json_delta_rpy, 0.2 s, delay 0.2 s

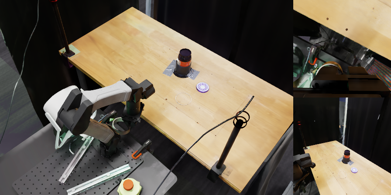R 123 -5 61, 6 11 -99, 50 -86 -7, 3. Camera -297 -553 1137, 43 45 -78, 73 -69 0

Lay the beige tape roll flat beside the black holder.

{"arm": {"position": {"x": 21.0, "y": 1.7, "z": 10.2}, "rotation": {"roll": -0.4, "pitch": -1.6, "yaw": -0.4}, "grip": 0.00}}
